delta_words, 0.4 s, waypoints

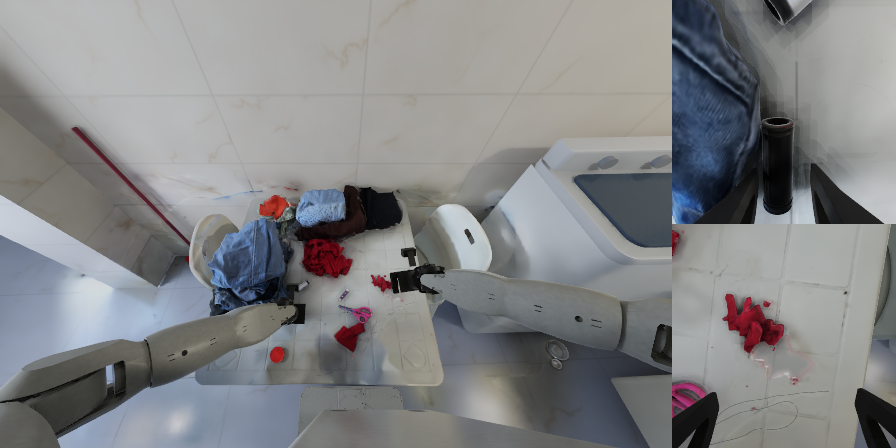R 239 777 321, -6 93 37, 99 1 14, 89. L -166 910 239, 0 98 21, 100 0 -2, 35. Base. Camera 930, -1 81 59, 100 1 0

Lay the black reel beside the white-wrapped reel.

R left 1 down 1 tipaway 0 open 1 L near 2 tipaway 0 close 35 B500500500
